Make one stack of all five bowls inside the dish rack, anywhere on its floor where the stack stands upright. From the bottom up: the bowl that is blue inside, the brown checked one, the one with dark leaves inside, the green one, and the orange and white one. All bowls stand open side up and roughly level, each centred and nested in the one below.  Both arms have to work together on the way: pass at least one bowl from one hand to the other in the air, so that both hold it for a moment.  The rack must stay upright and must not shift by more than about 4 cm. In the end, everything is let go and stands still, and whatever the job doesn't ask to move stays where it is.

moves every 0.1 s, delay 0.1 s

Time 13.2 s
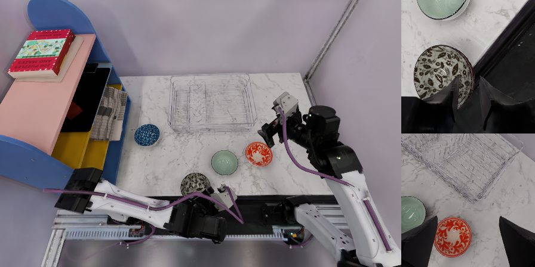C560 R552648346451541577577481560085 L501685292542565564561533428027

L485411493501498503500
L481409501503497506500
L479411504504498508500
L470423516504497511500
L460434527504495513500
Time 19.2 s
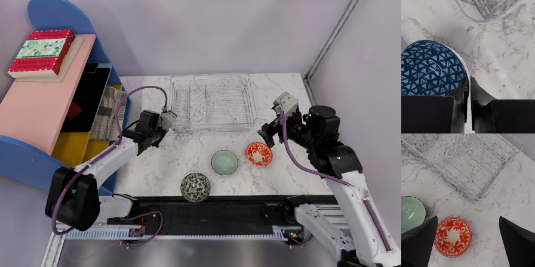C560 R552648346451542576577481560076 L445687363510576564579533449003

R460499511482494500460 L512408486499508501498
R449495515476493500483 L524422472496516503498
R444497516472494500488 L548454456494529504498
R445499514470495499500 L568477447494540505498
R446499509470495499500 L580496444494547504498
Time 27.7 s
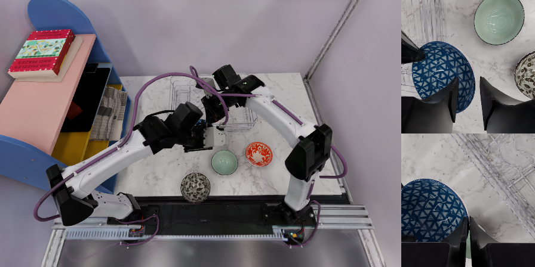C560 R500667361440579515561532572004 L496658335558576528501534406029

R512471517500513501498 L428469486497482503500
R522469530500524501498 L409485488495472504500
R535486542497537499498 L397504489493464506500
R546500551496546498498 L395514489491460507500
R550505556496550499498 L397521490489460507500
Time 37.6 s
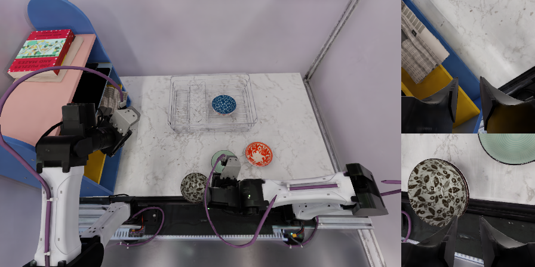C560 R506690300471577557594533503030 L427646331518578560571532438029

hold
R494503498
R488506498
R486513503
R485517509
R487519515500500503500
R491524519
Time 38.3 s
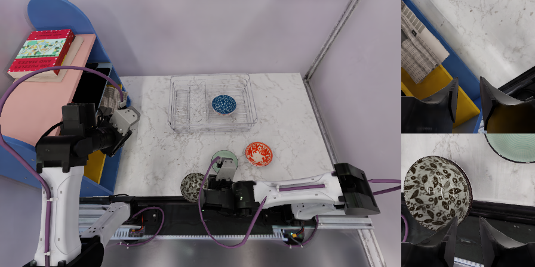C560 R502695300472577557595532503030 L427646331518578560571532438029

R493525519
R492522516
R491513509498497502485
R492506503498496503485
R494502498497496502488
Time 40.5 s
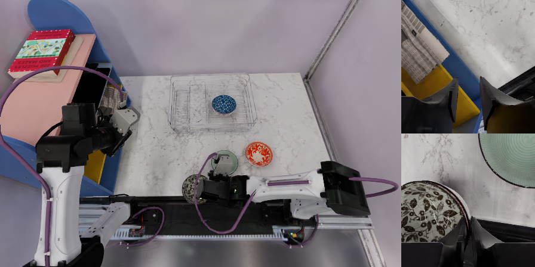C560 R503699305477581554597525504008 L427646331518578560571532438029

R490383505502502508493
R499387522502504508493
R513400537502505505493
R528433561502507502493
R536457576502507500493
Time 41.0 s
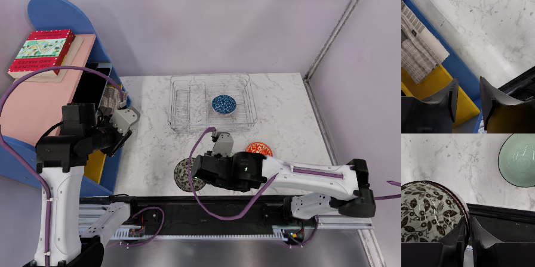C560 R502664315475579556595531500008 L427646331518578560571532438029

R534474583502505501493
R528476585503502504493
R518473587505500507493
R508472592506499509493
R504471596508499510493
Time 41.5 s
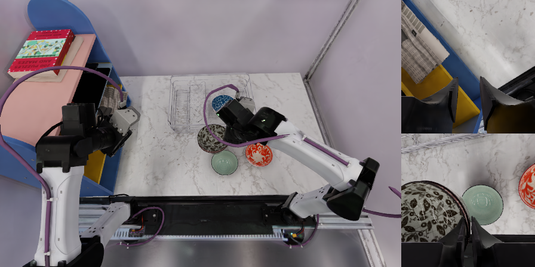C560 R522665346489584553596522484008 L427646331518578560571532438029

R504470599509499510493
R507469600511500510493
R510468601511501509493
R510470597512501508493
R510473592511501507493
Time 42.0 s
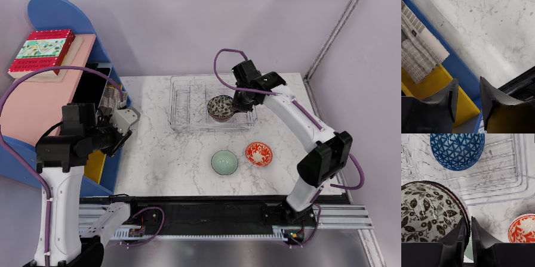C560 R531664386491584554594525477008 L427646331518578560571532438029

R508485571509500506493
R505494553508500505493
R499500530507499505493
R493497521508498506493
R489491519510498507493
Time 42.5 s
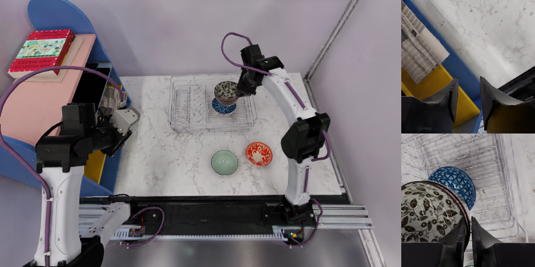C560 R537672399493585552594523475008 L427646331518578560571532438029

R489490518511499507493
R489483518512499507493
R490477518512499507493
R491471518513500508493
R490468518513500508493
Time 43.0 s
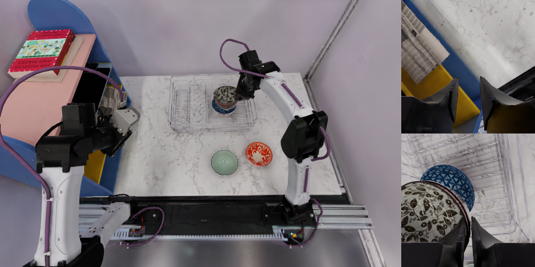C560 R536677399492586551594522476008 L427646331518578560571532438029

R490469517513500508493
R491469515512500507493
R492470514511500507493
R494472511510500505493
R496475508508501504493
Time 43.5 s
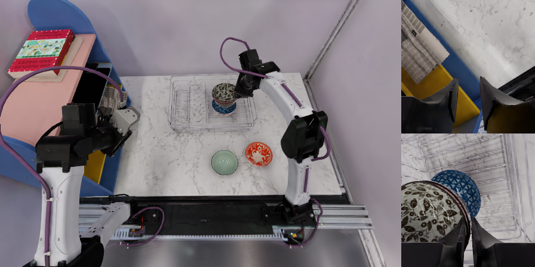C560 R534675402489583554594527478008 L427646331518578560571532438029

R498477506507501503493
R499481504505501502493
R499487503503501502493
R499495501
R500502500
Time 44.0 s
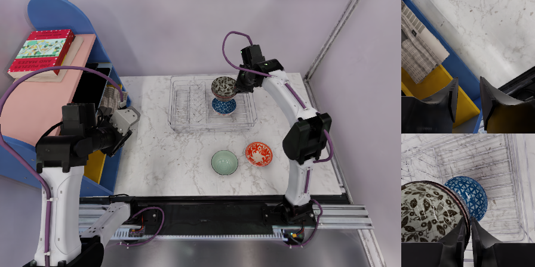C560 R534668404487578561593532480008 L427646331518578560571532438029

R501506499
R501507499
R501506499
R501506498
R500506498
R500506498
R500506498
R500506498
R501506498
R500506499
R500506499
R501514499
R501522499
R501531499
R501531500
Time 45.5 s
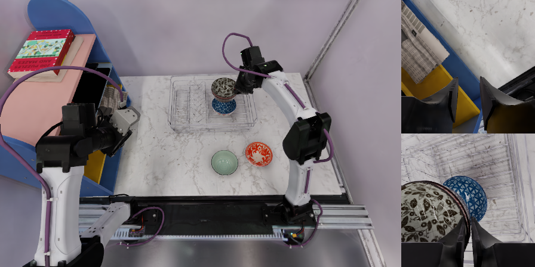C560 R534675402488581557593529478008 L427646331518578560571532438029

R500524505503499501493
R500517508505499502493
R499513510506499502493
R499514510506499502493
R499515508506499501493
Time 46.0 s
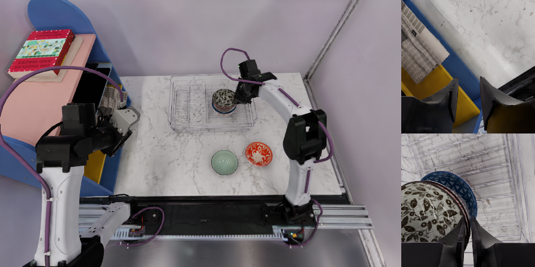C560 R535688402488583554593528476008 L427646331518578560571532438029

R499516506505499501493
R499508506505498501493
R499501506504498501493
R499497504503498500493
R500498501
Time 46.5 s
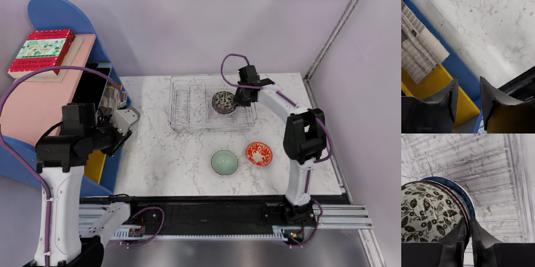C560 R535692403487582557593530477008 L427646331518578560571532438029

R500498501502498499521
R500498501502498499521
R500499501502499499519
R503503497
R505509494497500497500
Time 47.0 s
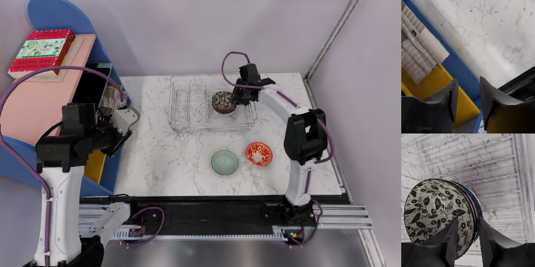C560 R533689405484578560592534480028 L427646331518578560571532438029

R506511494496500497500
R505511494496500497500
R504508495497500498500
R503508495497500498500
R504497491497501498500
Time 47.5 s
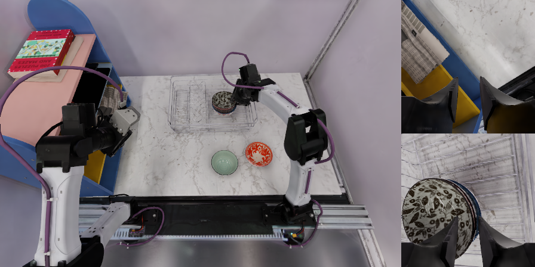C560 R534690404485579559593533480028 L427646331518578560571532438029

R504485488
R505463482499500498500
R505441478
R495444457504492493500
R483456438507485487500
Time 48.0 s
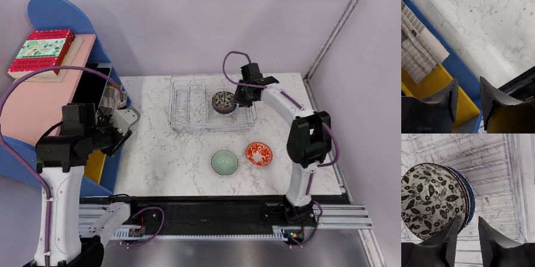C560 R536681398486581557593530480028 L427646331518578560571532438029

R473482418506478481500
R468503410504475478500
R472512415504475476500
R477514421505477475500
R479511423507477476500
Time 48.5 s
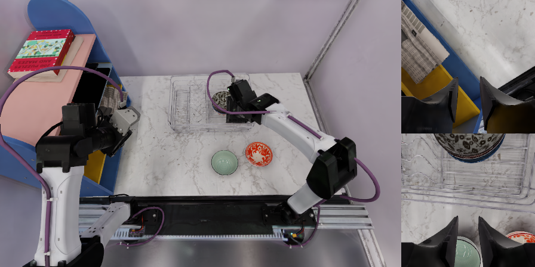C560 R523677363485580558599509514028 L427646331518578560571532438029

R479508423508478476500
R481509422508479476500
R482509423508480475500
R486522431508483477500
R491532439507486478500
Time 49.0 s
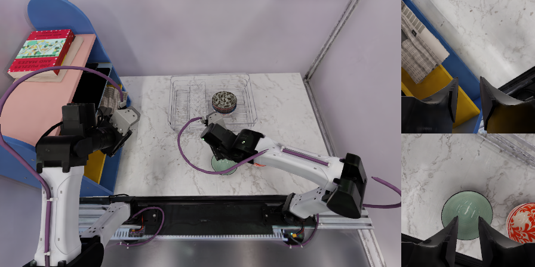C560 R510679330482578559585482549028 L427646331518578560571532438029

R500541461506493483500
R503543480505499488500
R504538496504503492500
R499529503504504496500
R494517504504503499500
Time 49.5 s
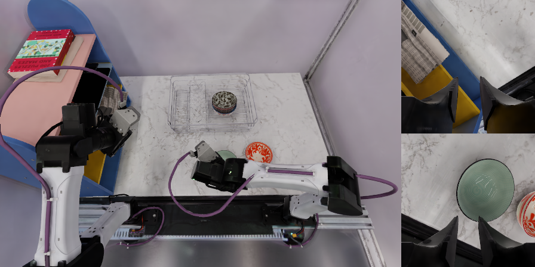C560 R512691319489579560577468556028 L427646331518578560571532438029

R494511503503503500500
R496508502503502500500
R497508501502502499500
R498508501502502498500
R498507501502502498500
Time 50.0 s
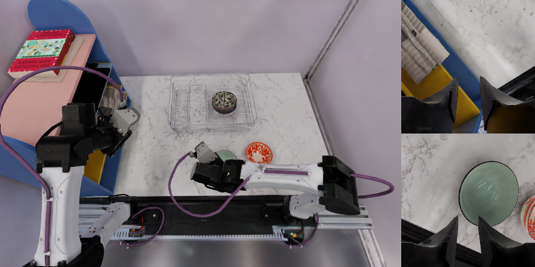C560 R510693320488578561578469555028 L427646331518578560571532438029

R498506501502502498500
R499504500
hold
hold
hold
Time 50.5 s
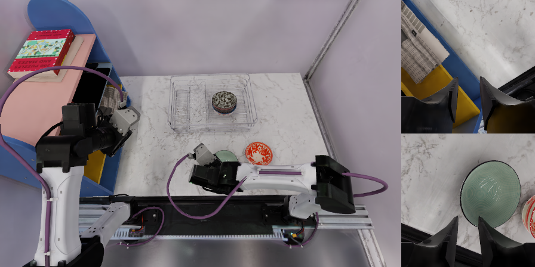C560 R510694320490577563578467553028 L427646331518578560571532438029

hold
R497505504
R495511508
R493519513
R493525516
R494525516
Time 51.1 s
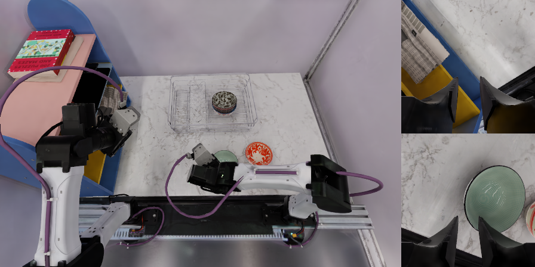C560 R508698322490577564579467552028 L427646331518578560571532438029

R494523515
R495514510499498500482
R497508506499498501482
R499504503498498500486
R501504501498498500500
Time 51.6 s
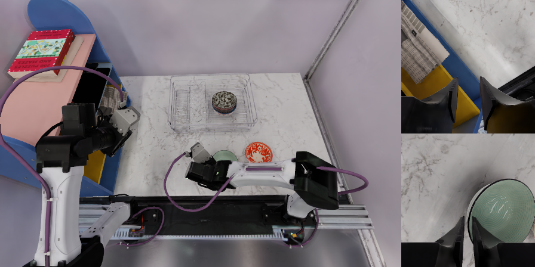C560 R506703325490576564579467551010 L427646331518578560571532438029

R502504500498498499500
R503504500497498499500
R503504500497498499500
R501503499
R500502498
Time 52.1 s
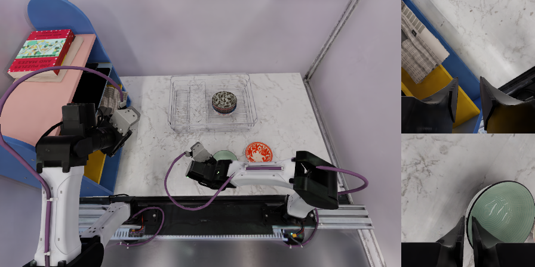C560 R507704326490577563578466553010 L427646331518578560571532438029

R499500498499499500491
R499499498500500500491
hold
R500499499
R500488500
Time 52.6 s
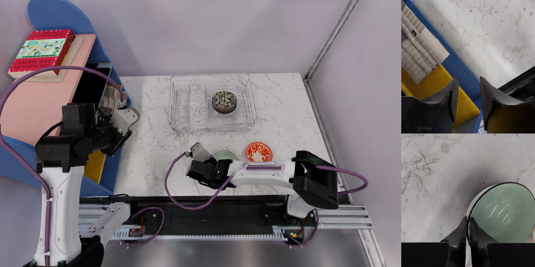C560 R507704326490577563577466554004 L427646331518578560571532438029

R500476500
R500451500
R499427501
R497402503502501503498
R502390502503501503498
R510392509502500500498
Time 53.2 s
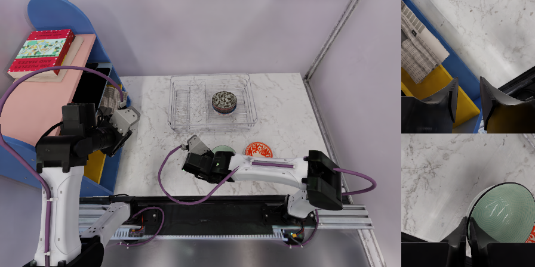C560 R502678327486577562579470554004 L427646331518578560571532438029

R517400516501499496498
R522431542500496494498
R524459566500493491498
R521492583499490489498
R513507588498486489498
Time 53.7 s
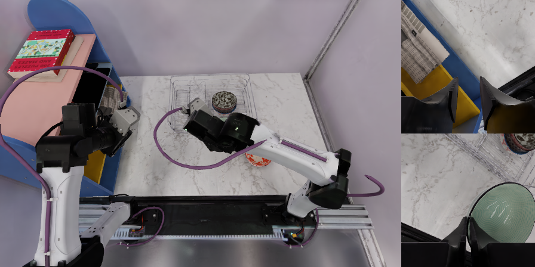C560 R508656344488577562580471552004 L427646331518578560571532438029

R500505590500482494498
R492497593503481500498
R489491592505481503498
R489489589506482504498
R489492574506484503498
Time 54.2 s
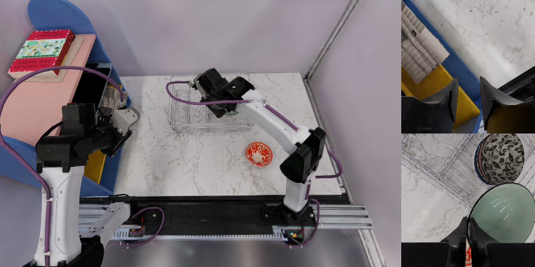C560 R512664381485582555571470564004 L427646331518578560571532438029

R491495560506486502498
R492499539505489501498
R492500526505490501498
R493499516505493502498
R494496513506495503498
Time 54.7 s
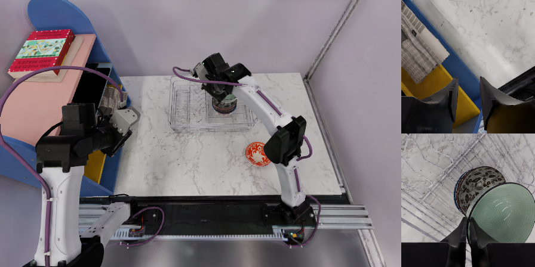C560 R512669393480583552564470571004 L427646331518578560571532438029

R493494512506497503498
R495492511506498503498
R495486511507498503498
R495486511507498503498
R496486510507499503498
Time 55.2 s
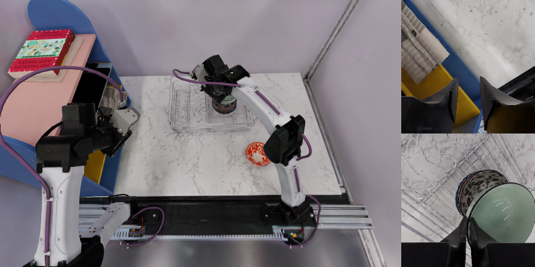C560 R511671393479583552563471572004 L427646331518578560571532438029

R496486510506499503498
R496487509506499503498
R498489506505499502498
R498490504504500502498
R499492501
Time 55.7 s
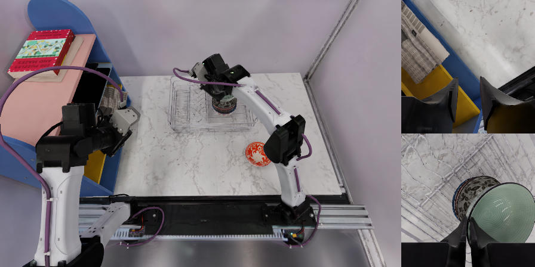C560 R510669396477580556563468571004 L427646331518578560571532438029

R501494499
R502495498
R502495497
R502494497
R501493498
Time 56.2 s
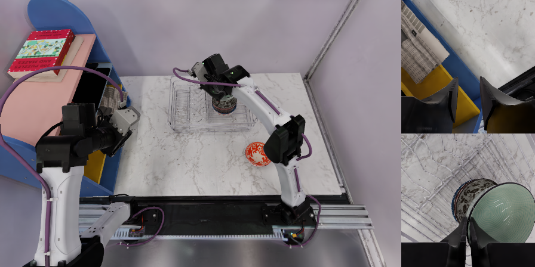C560 R510669396477580556563468571004 L427646331518578560571532438029

R501494498
R501496499
hold
hold
R501502500
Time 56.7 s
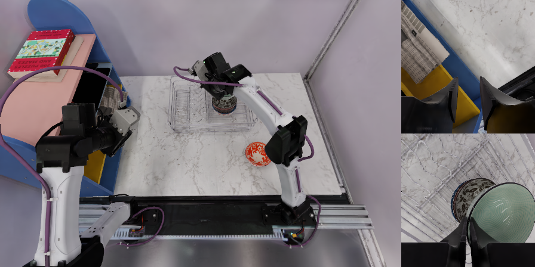C560 R510668396477579556563468571004 L427646331518578560571532438029

R501502500
R501502500
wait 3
R501510500
R501517501
R502526502
R501527504
R499522508503500502498
R498518510505500503498
R497513510506499504498
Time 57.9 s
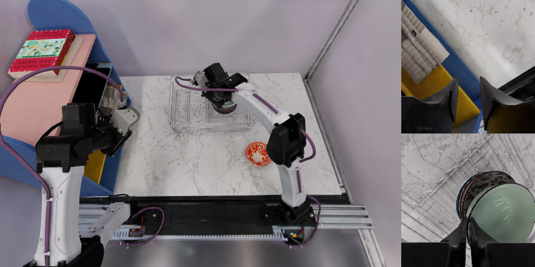C560 R512682395479582553563470572004 L427646331518578560571532438029

R497512509506499504498
R497505507505499503498
R496500506504499502498
R497499505503499502498
R497498504503498501498
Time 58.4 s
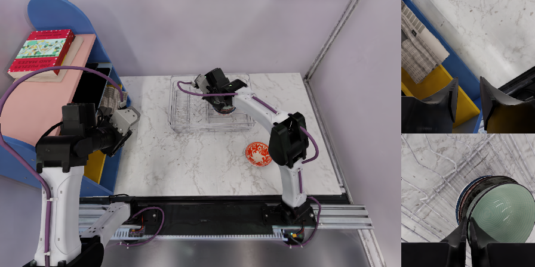C560 R512684396478580555563469571004 L427646331518578560571532438029

R498498504502499501526
R498498503502498501526
R498498502502499501522
R497502498
R498506496
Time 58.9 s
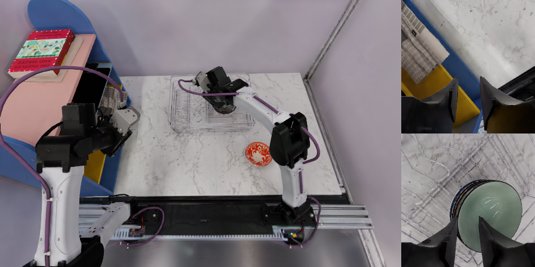C560 R512682398477577559564466569029 L427646331518578560571532438029

R498508496497499499500
R498508496497499499500
R499507497
R499507497
R501497493
R503488489
R506468483
R507446480
R524448466498505507500
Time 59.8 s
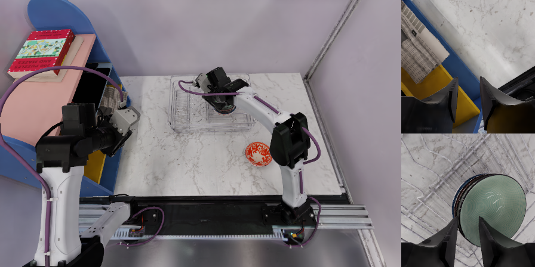C560 R514678394479580556563468571029 L427646331518578560571532438029

R542459453496511514500
R560487439491516518500
R566504442490520521500
R561515451490521523500
R554520453490520524500
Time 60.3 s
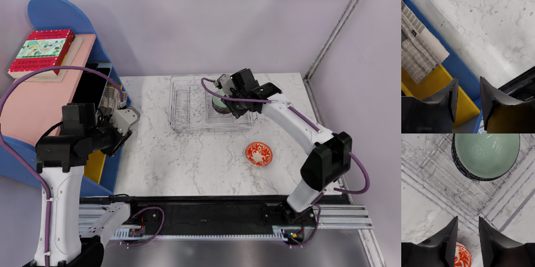C560 R536673373476581553578484561029 L427646331518578560571532438029

R550519453490519524500
R549516453491519524500
R549515452492519524500
R549517451491518524500
R543523454491515523500
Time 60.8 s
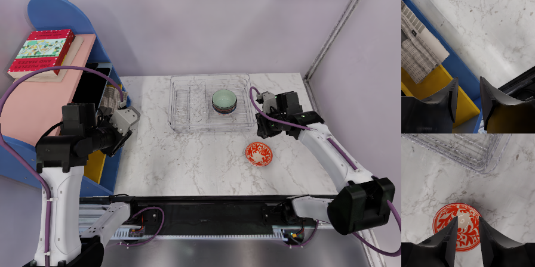C560 R562681351469579553593513534029 L427646331518578560571532438029

R538527456490512521500
R522532465491506517500
R510534473492501513500
R498527484495497509500
R495521492498496506500
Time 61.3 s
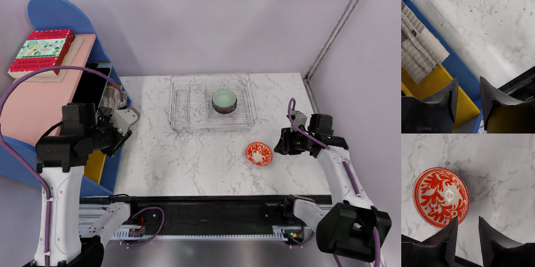C560 R572692339463579550593530520029 L427646331518578560571532438029

R496511500500497504500
R497506502501498503500
R498503502500499503500
R498503501499499503500
R498503500499499503500
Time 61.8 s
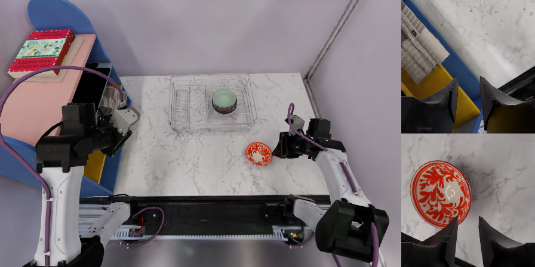C560 R572693339462578550592531523029 L427646331518578560571532438029

R498504500498499503500
R499504500498499502500
R499504499
R499502499
hold
